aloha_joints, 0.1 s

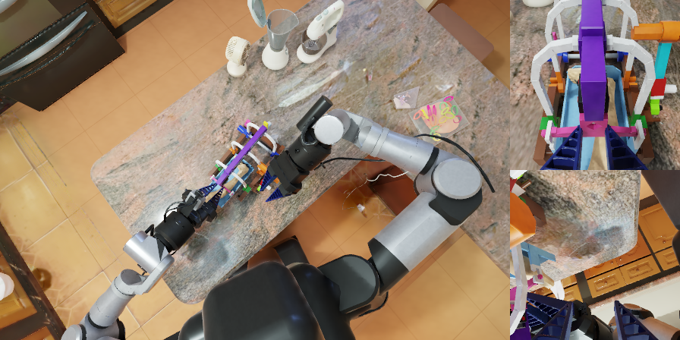R joints -69 -93 64 -110 -147 68 26, 263 -140 183, -24 68 -69, -95 -3 30, 36. L joints -30 57 -36 -132 -124 -37 -91, 352 -20 127, 39 -82 -41, -91 -42 0, 21. Camera 223 -84 960, 15 -7 -99, -43 -90 0
[-0.527, 0.987, -0.633, -2.305, -2.166, -0.648, -1.594, 0.21, -1.209, -1.616, 1.122, -1.920, -2.573, 1.179, 0.449, 0.35]

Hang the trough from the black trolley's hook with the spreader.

[-0.538, 0.973, -0.636, -2.298, -2.174, -0.660, -1.599, 0.00, -1.209, -1.616, 1.122, -1.920, -2.573, 1.179, 0.449, 0.35]
